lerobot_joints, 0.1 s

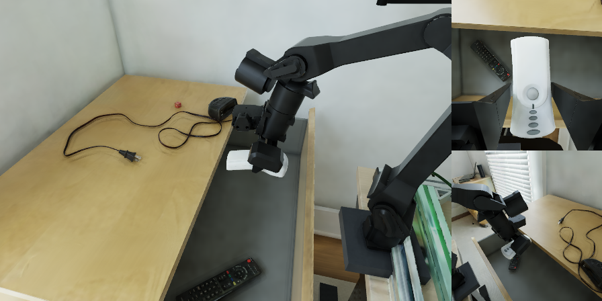R joints -22 79 55 -51 -6 -22, 264 -88 57, 27 1 -96, 1 -100 -1, 51. Camera 232 409 472, 16 -77 -62, -98 -20 0
{"j1.pos": -22.2, "j2.pos": 79.2, "j3.pos": 54.7, "j4.pos": -51.1, "j5.pos": -6.3, "j6.pos": -22.0, "grip.pos": 59}

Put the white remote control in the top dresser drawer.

{"j1.pos": -23.6, "j2.pos": 82.5, "j3.pos": 44.5, "j4.pos": -37.7, "j5.pos": -6.4, "j6.pos": -23.5, "grip.pos": 12}
